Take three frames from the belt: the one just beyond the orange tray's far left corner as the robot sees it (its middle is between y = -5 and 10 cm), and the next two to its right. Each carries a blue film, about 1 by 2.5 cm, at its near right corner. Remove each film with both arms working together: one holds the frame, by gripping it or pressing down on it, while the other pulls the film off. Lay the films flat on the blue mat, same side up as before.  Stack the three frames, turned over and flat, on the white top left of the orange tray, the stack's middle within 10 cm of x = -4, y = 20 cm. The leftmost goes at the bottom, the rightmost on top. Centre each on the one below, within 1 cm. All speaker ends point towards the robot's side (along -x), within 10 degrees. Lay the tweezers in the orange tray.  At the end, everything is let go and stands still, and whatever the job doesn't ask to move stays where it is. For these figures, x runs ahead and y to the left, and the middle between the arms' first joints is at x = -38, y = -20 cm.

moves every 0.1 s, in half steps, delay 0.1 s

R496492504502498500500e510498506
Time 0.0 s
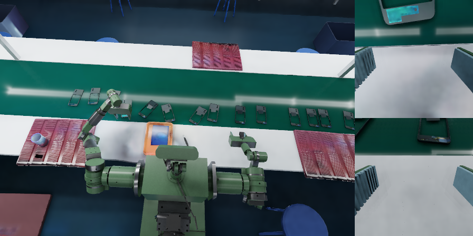C560 R612803393505563577600499494086e620824290 L411800419502600500600498492086e361777374

R483460519512490499500e535492522
R466430532520482497500e570480543 L498498502
R452410534524474497500e601464561
R441400527524466495500e624444572
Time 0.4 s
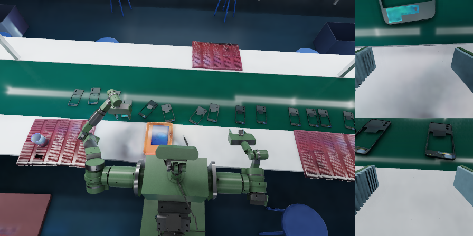C560 R605793398496555583600499505086e633819297 L411801419502600500600498492086e361777374

R439404513520464493500e638422573
R444418495514464491500e645400567
R455438476506468492500e641382549
R472460461498472492500e632370530
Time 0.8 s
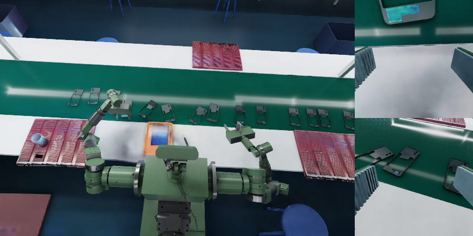C560 R593777397477549584595494530086e660801307 L411801419502600500600498492086e361777374

R492478452492480492500e616366506
R508490450486490495500e598372493
R518498451484496495500e577384480
R522500457486500497500e557404469
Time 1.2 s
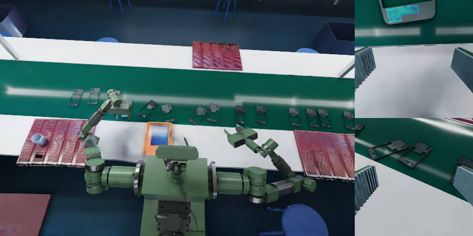C560 R594775387471559576592495539086e681777307 L411801419502600500600498492086e361777374

R520500467488502501500e538430468
R513498481494502500500e521460477
R504496494e508484492
R498496500
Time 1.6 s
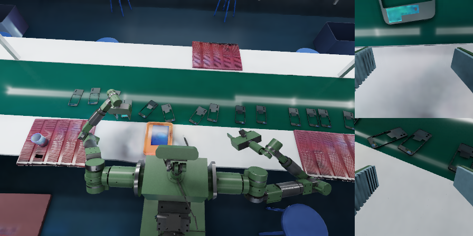C560 R597775382472563572592497538086e687765303 L411801419502600500600498492086e361777374

R496496498
R496496498
R498496500
R496496500
hold
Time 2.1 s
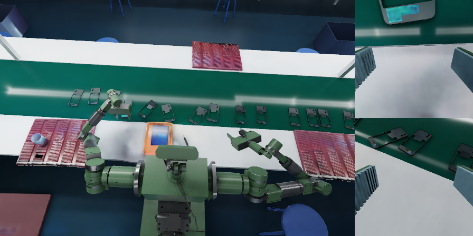C560 R597775382472563572592497538086e687765303 L411801419502600500600498492086e361777374

hold
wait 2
R498502502498500502500e498504502
R489510513492502508500e491518520
R475520521485502515500e478536549
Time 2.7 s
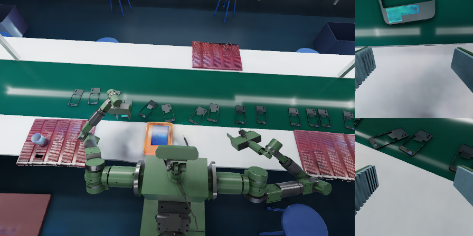C560 R595776383470563571592501538086e685768307 L411801419502600500600498492086e361777374

R459528530479502519500e462550574
R442538535471504521500e445560599
R422546534465502520500e428560622
R401550531461498516500e408556633
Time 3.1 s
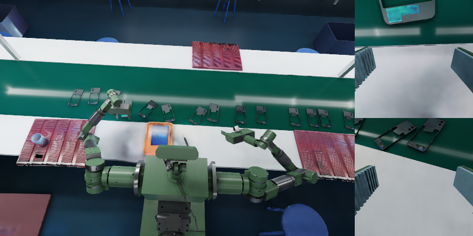C560 R584784390462572558592522533086e675778324 L411801419502600500600498492086e361777374

R383554524457494512500e391548640
R370552510454490504500e373536640
R364550495456488494500e357520639
R363546483459486484500e346504630
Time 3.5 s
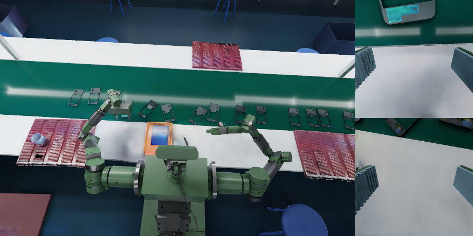C560 R559796392458586529590535527086e650785352 L411801419502600500600498492086e361777374

R368538472465484476500e340488616
R382530464470486469500e341476598
R400524459478486467500e348468580
R418516460486488465500e361464559
